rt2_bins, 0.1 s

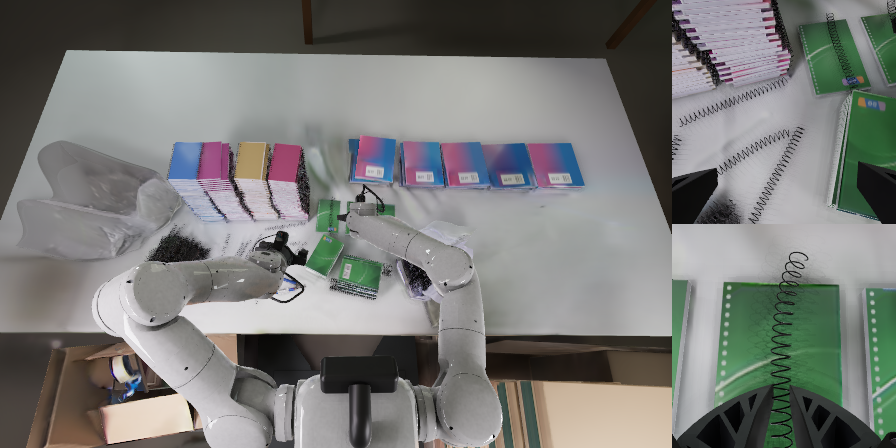R 582 -51 30, 42 -2 -91, -4 -100 0, 10. L 427 175 163, 55 -13 -83, -23 -97 1, 89. Camera 58 47 1235, 39 -1 -92, 0 -100 2

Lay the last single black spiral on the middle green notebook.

0 128 128 126 128 128 128 255 128 128 128 128 128 128 0
